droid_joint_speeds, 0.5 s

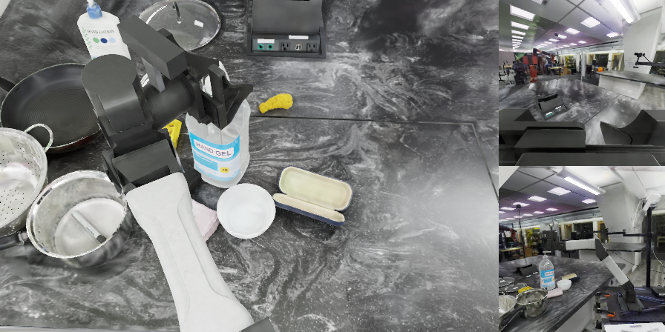R joints -2 126 124 6 71 -5, 547 -180 327, 29 -96 3, -96 -29 2, 71. Camera 152 1 757, 47 -26 -84, -47 -88 1

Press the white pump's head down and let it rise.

[0.00, 0.00, -0.02, -0.09, -0.01, 0.08, 0.03]
